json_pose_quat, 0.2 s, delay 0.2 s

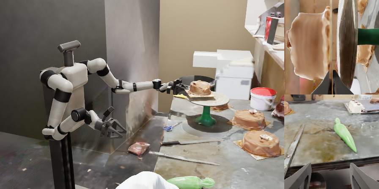R 558 -310 190, 97 10 -23, 10 -99 0, 49. L 654 432 195, 97 -22 -1, -1 0 -100, 2. Base. Camera 1193 -1467 871, -39 85 -34, 91 42 0
{"right": {"position": [0.558, -0.310, 0.190], "rotation": [0.031, -0.785, -0.040, -0.618], "gripper": 0.049}, "left": {"position": [0.654, 0.432, 0.195], "rotation": [0.438, -0.444, 0.555, -0.551], "gripper": 0.002}, "base": [0.000, 0.000, 0.000]}

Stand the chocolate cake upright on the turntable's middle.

{"right": {"gripper": 0.050}, "left": {"position": [0.653, 0.433, 0.193], "rotation": [0.437, -0.445, 0.555, -0.550], "gripper": 0.000}, "base": [0.000, 0.000, 0.001]}
